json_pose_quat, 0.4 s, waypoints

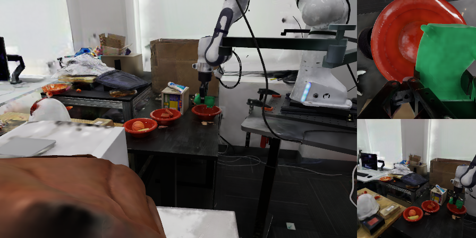R 515 -109 115, -1 -1 -100, -21 98 -1, 54. Camera 5 1104 558, 45 -80 -39, -87 -49 0
{"arm": {"position": [0.515, -0.109, 0.115], "rotation": [0.004, 0.104, -0.995, 0.005], "gripper": 0.054}}

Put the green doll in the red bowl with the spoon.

{"arm": {"position": [0.524, -0.140, 0.111], "rotation": [0.001, 0.110, -0.994, -0.001], "gripper": 0.014}}
